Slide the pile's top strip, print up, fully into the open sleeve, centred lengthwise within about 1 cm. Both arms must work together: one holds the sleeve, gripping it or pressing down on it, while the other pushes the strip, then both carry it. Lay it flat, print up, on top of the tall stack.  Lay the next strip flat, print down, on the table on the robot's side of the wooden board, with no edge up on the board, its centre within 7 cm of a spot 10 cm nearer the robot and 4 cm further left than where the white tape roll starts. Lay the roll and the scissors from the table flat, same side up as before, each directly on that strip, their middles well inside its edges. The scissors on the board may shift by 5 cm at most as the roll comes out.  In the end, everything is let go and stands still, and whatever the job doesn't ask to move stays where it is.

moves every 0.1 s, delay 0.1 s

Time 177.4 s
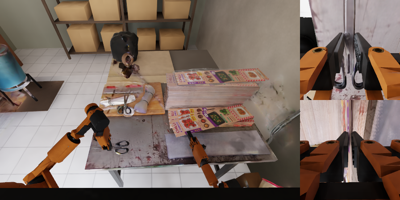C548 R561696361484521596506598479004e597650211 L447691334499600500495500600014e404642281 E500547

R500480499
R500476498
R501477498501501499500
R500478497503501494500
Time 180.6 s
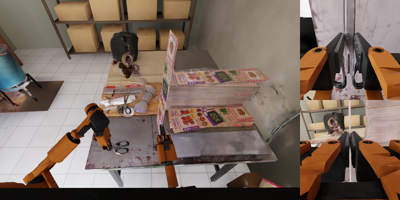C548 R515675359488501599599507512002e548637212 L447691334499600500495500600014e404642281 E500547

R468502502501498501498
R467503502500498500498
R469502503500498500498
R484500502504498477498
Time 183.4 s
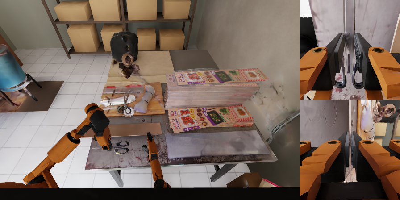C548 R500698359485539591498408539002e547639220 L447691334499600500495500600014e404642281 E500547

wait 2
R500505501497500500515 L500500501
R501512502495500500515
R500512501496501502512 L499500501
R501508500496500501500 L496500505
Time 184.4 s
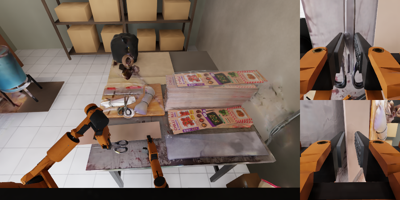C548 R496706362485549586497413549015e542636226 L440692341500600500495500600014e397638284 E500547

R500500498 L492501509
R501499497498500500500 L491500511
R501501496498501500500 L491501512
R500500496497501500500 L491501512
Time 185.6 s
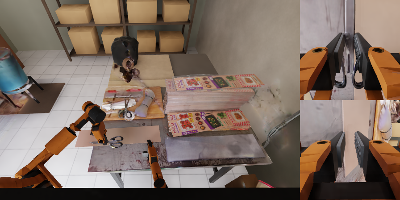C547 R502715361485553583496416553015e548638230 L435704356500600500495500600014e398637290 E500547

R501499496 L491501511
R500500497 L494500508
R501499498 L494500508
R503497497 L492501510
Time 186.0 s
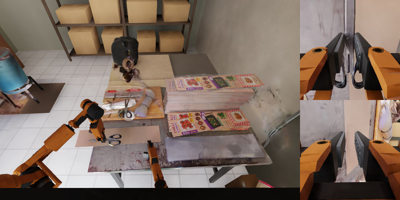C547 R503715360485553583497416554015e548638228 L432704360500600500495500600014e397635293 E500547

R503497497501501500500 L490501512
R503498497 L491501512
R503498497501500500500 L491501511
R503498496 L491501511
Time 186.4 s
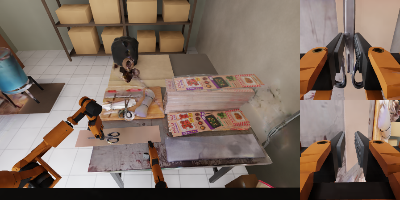C547 R504714359485552584496415553015e549638227 L428705364500600500495500600014e396633295 E500547

R503498496502500501500 L491500512
R502498498 L494500509
R505498499502500500500e497497495 L494501508
R506497498502501500500e499498493 L493502509
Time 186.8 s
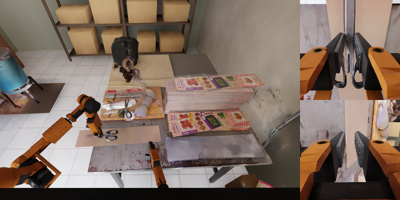C547 R506713358485550585498413550015e552640225 L425706368499600500495500600014e395631298 E500547

R506497496503499498500 L491502511
R506496497503500501500 L491502512
R508496497503500500500 L491502512
R506496497503500500500 L492502511
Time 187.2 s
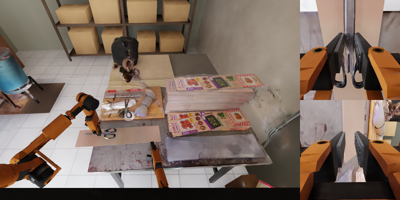C547 R508712356484546587497412546015e555640223 L421707372499600500495500600014e394628300 E500547

R504498499 L495501506
R502499500 L497504505
L496506505
L496506506
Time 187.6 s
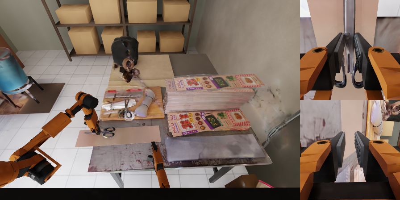C547 R509712356485545588496411545015e557641222 L418709375499600500495500600014e394627302 E500547

L496506505
L497505505
L498504504
L499504502e504502499
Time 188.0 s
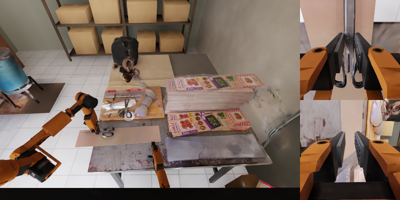C547 R509712356485545588496411545015e557641222 L417711377499600500495500600014e395626303 E500547

L500505500e504503498
L500505500
L500505500
L500504501
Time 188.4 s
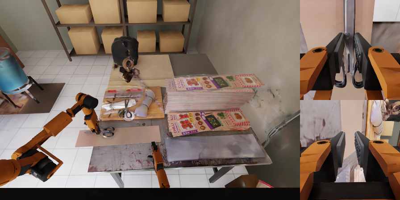C547 R509712356485545588496411545015e557641222 L417713377500600500495500600014e396626303 E500547

L500504501
L500504500
L500504500
L500504500
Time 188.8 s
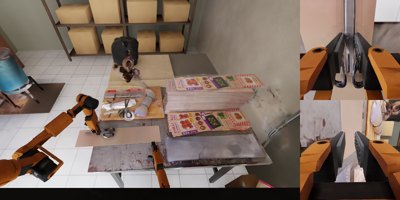C547 R509712356485545588496411545015e557641222 L417715377500600500495500600014e396626303 E500547

L500504500
L500504500
L500504500
L499504501
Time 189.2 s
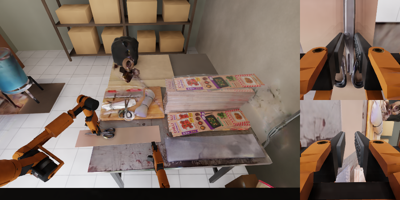C547 R509712356485545588496411545015e557641222 L417717377500600500494500600014e397626303 E500547

L499503501
hold
hold
hold
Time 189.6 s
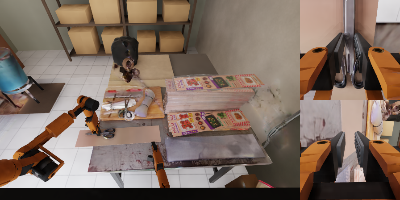C547 R509712356485545588496411545015e557641221 L417717377500600500495500600014e397626303 E500547

hold
R515497500500500500491
R530494499500500500491
R533496498500500500495
R533496498500500500505
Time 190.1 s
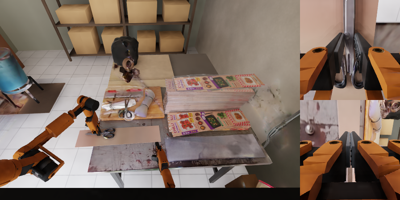C547 R517709356484545588497411545000e561642218 L417718377500600500495500600014e397626303 E500547

R535495499500500500506
R533495499500501500506
R533495500500501500506
R534495501500500499505
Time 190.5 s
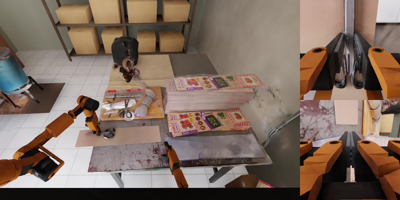C547 R531707356485544588498411545000e567643214 L417718377500600500495500600014e397626303 E500547

R533495501500500499505
R533496502500501500505
R535496504500502499505
R532496505500502499505
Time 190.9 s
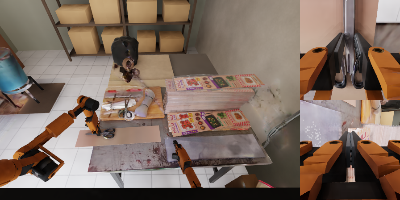C547 R546705358487544589497410545000e572644212 L417718377500600500495500600014e397626303 E500547

R531496506500502499505e516504501
R533496507500502499505e519505502
R534497508500501496505
R532497508500502499505
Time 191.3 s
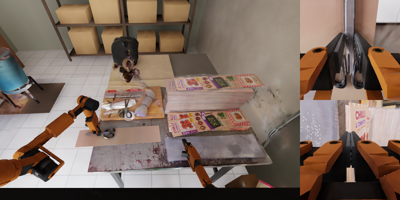C547 R559704360490545589498411545000e578645212 L417718377500600500495500600014e397626303 E500547

R532497509501502499505
R531497508501502499505
R519498505500501499505
R515498504500501499505
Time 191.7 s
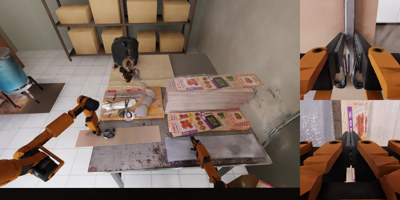C547 R571703363493545589498411545000e583647214 L417718377500600500495500600014e397626303 E500547

R515498505500501500505
R514498504500501500505
R512498503500501499505
R510499503500501499505
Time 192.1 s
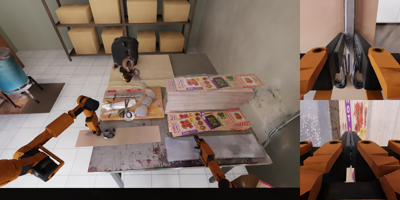C547 R576702365494545589498411545000e585647215 L417718377500600500495500600014e397626303 E500547

R508499503500500500505
R506499502500500500505
R506499501500500500505
R505499501500501500505
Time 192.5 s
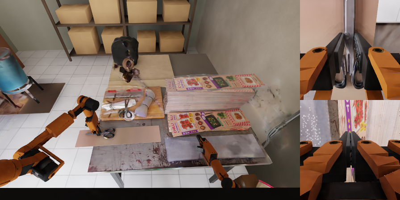C547 R579702365495545589498411545000e586648215 L417718377500600500495500600014e397626303 E500547

R504499502500501500505
R506499502500500499505
R503499501500500499505
R500500500500500500505
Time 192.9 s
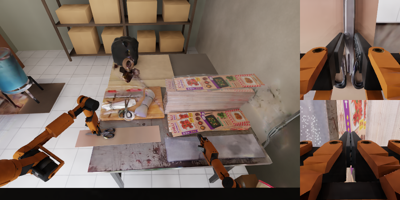C547 R581702366496545589498411545000e587648216 L417718377500600500495500600014e397626303 E500547

R500500500500500500505
R500500500500500500505
R500500500500500500505
R500499500500500500505
R500504504500500500505 L500498500
R500509508500500500505 L500497500
R500509510500500500505 L500497500
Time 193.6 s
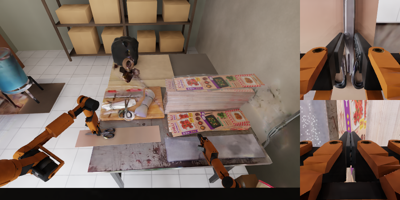C547 R581704368496545589498411545000e587648218 L417718377500600500495500600014e397626303 E500547

R500507509500500500505 L500498500
R500506510500500500505 L500498499
R500506511500500500505 L500498498500499500490
R500506511501500500505 L501498497
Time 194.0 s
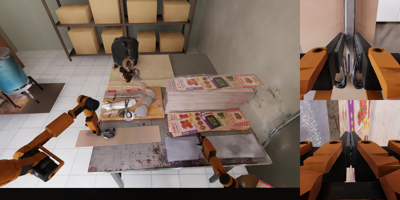C547 R581707372496545589498411545000e589650222 L417717377500600500494500600014e397627303 E500547

R500503513501500500505 L501499495
R500500514500500500505 L500500494
R499498509500500500505 L500500495
R499498509500500500505 L500500495500499500490
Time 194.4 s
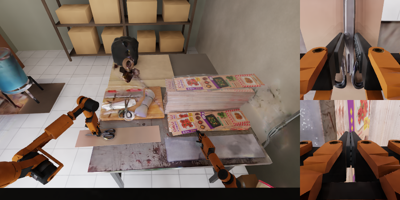C547 R582707377496544590498410544000e591650227 L418716375500600500494500600014e396628301 E500547

R500499513500500500505 L501500494
R500498510500500500505 L500500495
R499498509500500500505 L500500496
R499499511500500500505 L500501495500499500490
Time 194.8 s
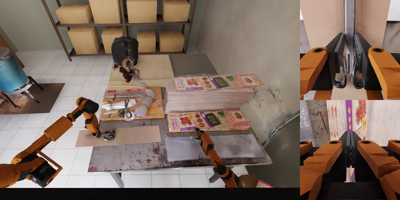C547 R582708380496544589498410544000e590651231 L418716373500600500493500600014e395629299 E500547

R500498513500500500505 L500502496
R500497512500500500505 L500503498
R499499510500500500505e504501509 L500503500
R499499508500500500505e505501508 L500503500
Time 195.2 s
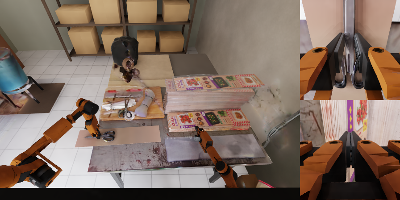C547 R581707385496544589499410544000e589651235 L418717372500600500493500600014e395630298 E500547

R500498503501499499505 L500503500
R500499499500500500505 L500503500
R501497495500500500505e494499494 L500502500
R499496492500500500505
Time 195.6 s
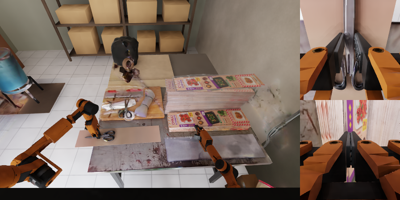C547 R582706386496544590497410544000e590651235 L418718372500600500493500600014e395630298 E500547

R499496491500500501505
R500496492500500500505
R501497495500500500505
R500497496500500500505
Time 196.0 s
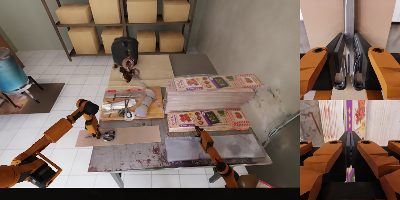C547 R582705383496544590498410544000e588651232 L418718372500600500493500600014e395630298 E500547

R500496496500500500505
R500496495500500500505
R500496496500500500505
R500496497500500500505
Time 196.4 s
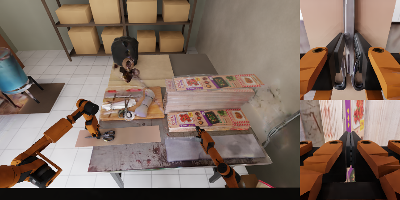C547 R582703381496544590498410544000e587650230 L418718372500600500493500600014e395630298 E500547

R500496497500500500505
R500497496500500500505
R500497496500500500505
R500497496500500500505
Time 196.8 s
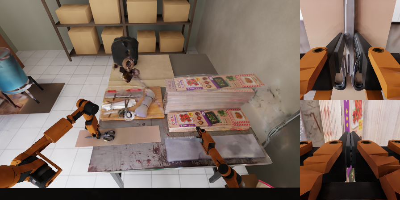C547 R582702380496544590498410544000e586650229 L418718372500600500493500600014e395630298 E500547

R500496497500500500505
R500497497500500500505
R500497497500500500505
R500497496500500500505
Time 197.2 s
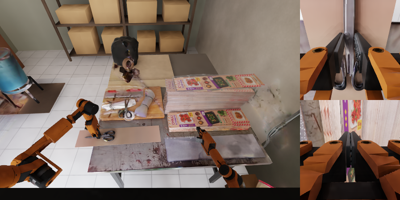C547 R582701378496544590498410544000e585650227 L418718372500600500493500600014e395630298 E500547

R500497497500500500505
R500498499500500500505
R500499500500500500505
R500500500500500500505
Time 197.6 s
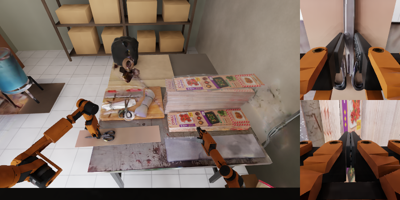C547 R582700378496544590498410544000e584649226 L418718372500600500493500600014e395630298 E500547

R500500500500500500505
R494499499498500502526 L500500500500500500540
R488500498497501503526 L500500500500500500540
R485500497497501504518 L500500499500500500540
R485500497497501504500 L500499500500500500534
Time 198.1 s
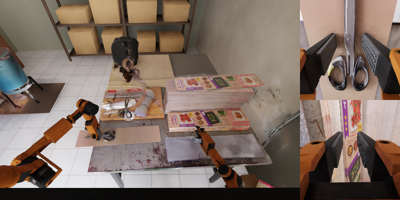C547 R578700377495547588501412547024e579648227 L418719372500600500493500600052e395630298 E500547

R488499498497500503500 L500499500500500500520
R488499498497500503500 L500496500500500500511
R487500497497501503500 L500493500
R485500497497501503500 L500493500
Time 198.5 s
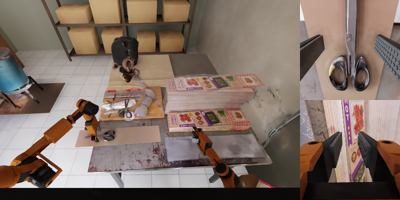C547 R573700375494551586505414551024e572647227 L418718372500600500493500600070e395630298 E500547

R485499497496501504500e493498501 L500493500
R488499498497501503500e500500500 L500494500
R489500498498499501500 L501491500
R487500498497500503500 L501488500500501500500
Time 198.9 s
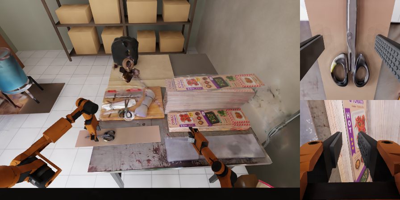C547 R567701374492554584510417555024e567645228 L418715371499600500493500600070e395630298 E500547

R486499497496501504500 L501487501
R485499497497501504500 L502488501501502500500
R488499498498501503500e503501500 L502490500
R488500498497501503500e507503500 L502491500500503500500
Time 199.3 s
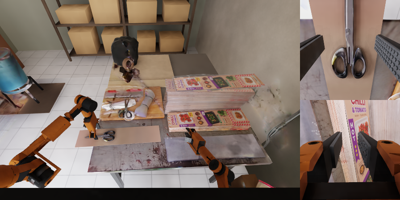C547 R560700373490557581516421558024e563644228 L418710372500600501494499600070e394630299 E500547

R488500498497500501500 L504492501500505501500
R486499498497500503500 L506492501501505501500
R485499497497500504500 L506491502501505501500
R489499498497500503500e506503501 L505493501501505501500
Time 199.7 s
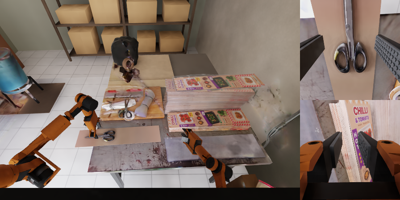C547 R556700372488561578519424562024e562644229 L420707372499600501501499600070e394629299 E500547

R488499498497501503500e510504502 L506494501501506501500
R489499498497500501500 L507494502501507501500
R487500497497500502500 L508494502501508501500
R485499498497501504500e504502503 L508494503501508501500
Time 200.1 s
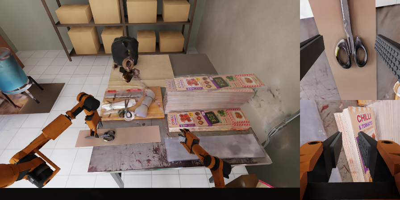C547 R551700371486564576522428565024e563645230 L423705373497600503511497599070e394629300 E500547

R488500498497501503500e511505503 L507496502501506501500
R490499498498499501500 L507495502501506501500
R488499497497500503500 L508494502501508501500
R486500497496501504500 L509494502501508501500
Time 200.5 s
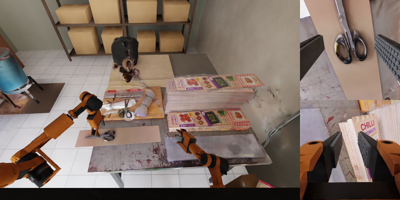C547 R546700369484567573526432568024e564645231 L426703374496600505522496598070e395628301 E500547

R485499498497501504500e509504506 L508495502501508501500
R488499498498501503500e517507505 L507495502501506501500
R490500498498499501500 L507496502501506501500e506501501
R487500498497500502500 L508496501501508501500
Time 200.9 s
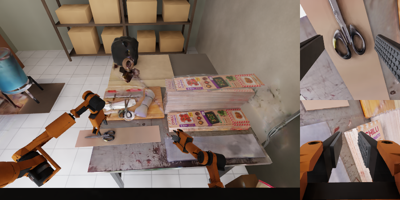C547 R541700368481569570530436571024e565646233 L429701375495600507532495595070e396627302 E500547

R485499498496501503500 L509496501501508501500
R485499497496501504500e511504508 L508496502501508502500
R489499498498500503500e520508507 L507496502501506501500
R491500498498499501500 L507497502501506501500
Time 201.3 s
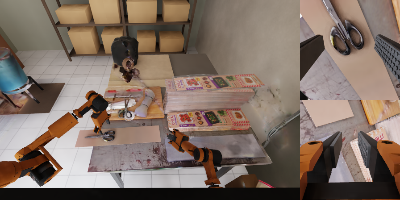C547 R535700367479571567534441573024e565646236 L432700376494599508542495591070e398627303 E500547

R487499497497501503500 L508497502501507501500
R485499498497501504500e506502508 L509497502501508501500
R486500498497500504500e512504510 L508497502501508501500
R490499499498500502500 L507498502501506501500
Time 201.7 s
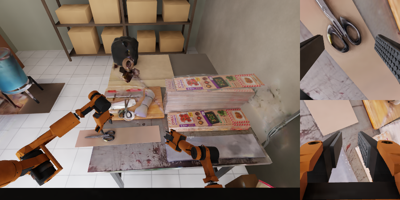C547 R529700366476573564537446576024e567647238 L436699376493599510552495585070e398626304 E500547

R489499498497501502500 L507498502501506501500
R486499497496500503500e506502509 L508498502501508501500
R485499497497500504500e511504511 L508497503501508501500
R487500498497500503500 L508497502501508501500
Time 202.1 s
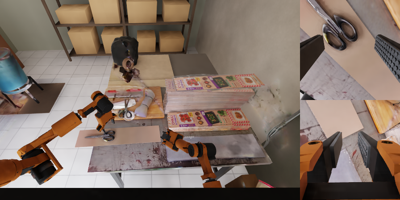C547 R524699365473575561541452578024e568647241 L439698377493599513561494579070e399625305 E500547

R489500498497501502500 L507498502501506501500
R488500497497501503500 L507499502501506501500
R487499498497501503500e510503510 L508498502501507501500
R486499497497501503500e513504512 L508497502502508501500
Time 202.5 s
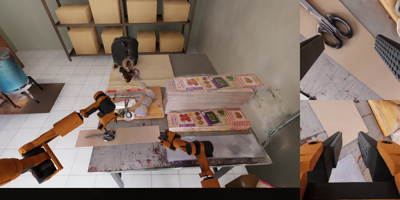C547 R517699364470576557544458579024e568647243 L442697378493599515569494572070e400625306 E500547

R488500498497500503500 L509497502502508501500
R489499498498500503500 L507498501501506501500
R488499498498500503500 L506498502501506501500
R486500497497500503500e505501510 L508498502501508502500
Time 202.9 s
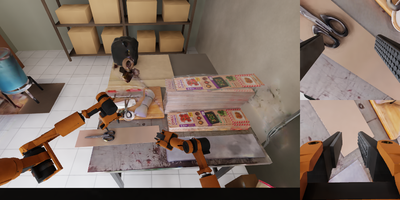C547 R513700363468577555546462581024e570648247 L445697379493598517576494564070e400624307 E500547

R486499497496501503500e508501513 L509498502501508502500
R488499498497501503500 L509497503501508501500
R489499499498500503500 L507498502501506501500e507503498
R488500498497500503500 L507498502501506501500e508504497
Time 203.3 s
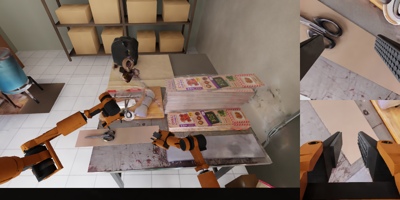C547 R508700362465578551548468582024e571648251 L449695381493598520583494555070e402623308 E500547

R487500497496501503500e504500511 L508498501501507501500
R485499498497501503500e506500512 L508498502501508501500
R487499499498500503500 L509498502501508501500
R489499498497500503500 L507498502501506501500
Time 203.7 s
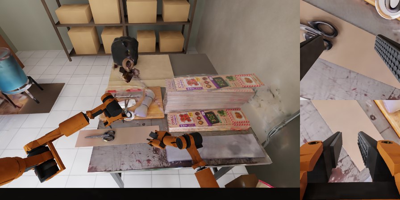C547 R502700360461579548550475583024e571647254 L452695381494597522589495545070e404624308 E500547

R488499497497501503500 L507498502501506501500e507503497
R486499497497501503500e503499509 L508498502501507501500e509504496
R486499497497500504500e506500512 L509498501501508501500
R487499499497500503500 L508498501501508501500
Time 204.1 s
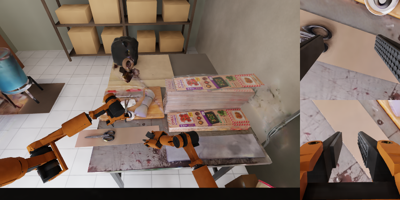C547 R496699359457579544552481583024e570647256 L455694382495597524593496536070e406624308 E500547

R489500498497501502500 L507498502501506501500
R489499498497501503500e503499508 L507498502501506501500e507503497
R488499498497500503500e506500510 L507498502501507501500e508504496
R490499498498500502500 L508498501501506501500
